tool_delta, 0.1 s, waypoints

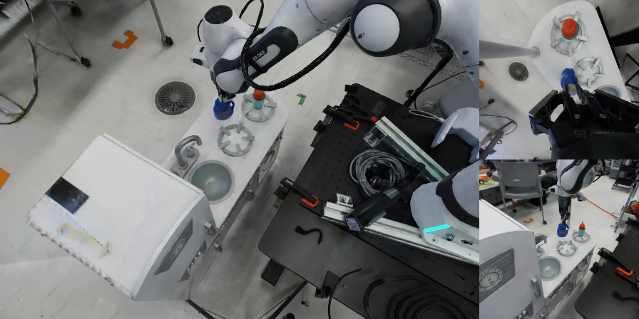R -56 900 625, -1 100 0, 43 1 -90, 24. Camera 1062, 0 92 40, 100 0 0

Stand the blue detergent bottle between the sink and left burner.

R500551472499501501476
